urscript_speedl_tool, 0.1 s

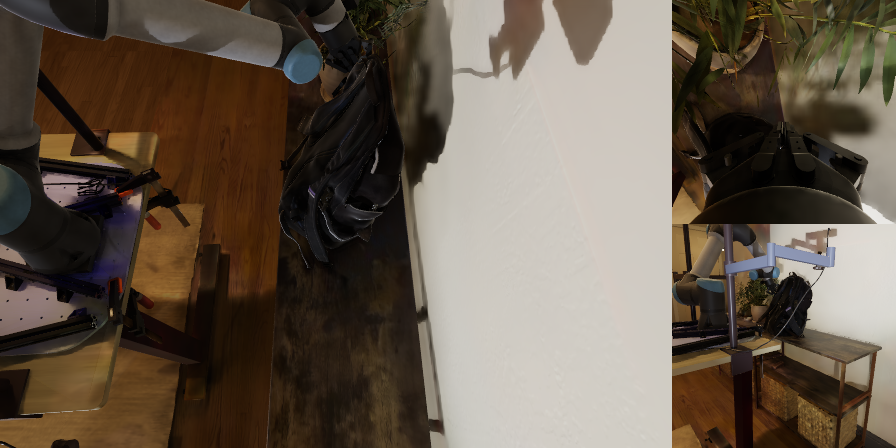R 66 647 739, 48 87 -7, 86 -49 -16, 5. Camera 903, 0 90 44, 100 0 0

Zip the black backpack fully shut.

speedl(in_tool([0.001, -0.006, 0.016, 0.00, 0.00, 0.00]), a=5)
rq_move(254)
